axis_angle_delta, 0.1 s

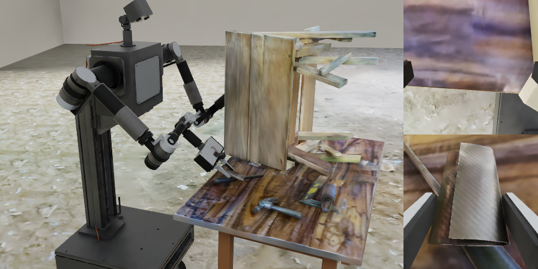R 472 -3 56, 73 14 -66, -2 -98 -22, 42. L 481 420 104, 4 -1 -100, 0 -100 1, 82. Camera 950 -1679 866, -32 88 -34, 94 34 0

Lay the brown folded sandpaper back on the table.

right position: 3.5 2.0 7.3; rotation: 0.02 -0.80 0.60 2.5; gripper: 3.8
left position: 0.0 0.0 0.0
